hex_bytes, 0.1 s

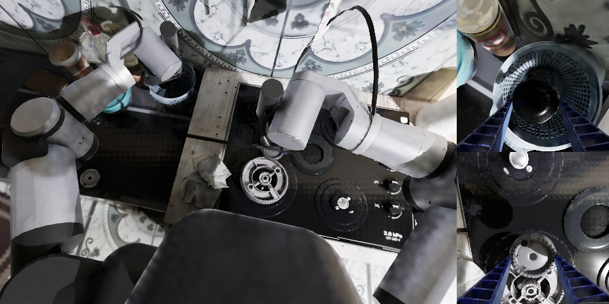R 129 619 215, 4 99 16, 98 -1 -20, 64. L -216 668 488, -17 89 43, 93 0 37, 67. Camera 800, 0 95 32, 100 0 0

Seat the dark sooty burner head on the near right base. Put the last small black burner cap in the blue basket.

7E18307FB80380180C8A37EF83F8C280B7F97FD83F
